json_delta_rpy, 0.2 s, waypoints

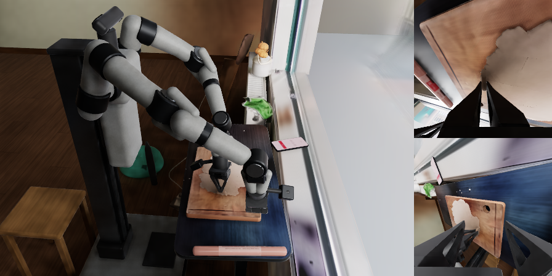R 501 -213 121, 12 57 -81, -2 -82 -58, 79. L 371 -109 46, 6 -28 -96, 15 95 -27, 9. Camera 418 -1044 914, -9 82 -56, 99 10 0

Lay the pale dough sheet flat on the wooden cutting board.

{"right": {"position": {"x": 0.0, "y": -0.1, "z": 0.0}, "rotation": {"roll": 0.1, "pitch": 0.0, "yaw": 0.0}, "grip": 0.89}, "left": {"position": {"x": -2.1, "y": -27.9, "z": -0.9}, "rotation": {"roll": -1.6, "pitch": 0.6, "yaw": -0.1}, "grip": 0.08}}
